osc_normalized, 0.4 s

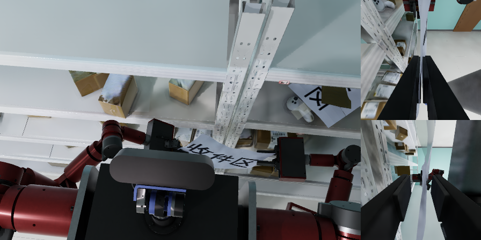R 296 -289 30, -1 99 -15, -100 -1 0, 27. L 285 -18 47, 0 -84 -55, -100 0 1, 2. Camera -93 -42 1127, 42 4 -91, 10 -100 0

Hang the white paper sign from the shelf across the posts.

[0.000, 0.000, 0.000, 0.000, 0.000, 0.000, 0.53, 0.000, 0.000, 0.000, 0.000, 0.000, 0.000, 1.00]
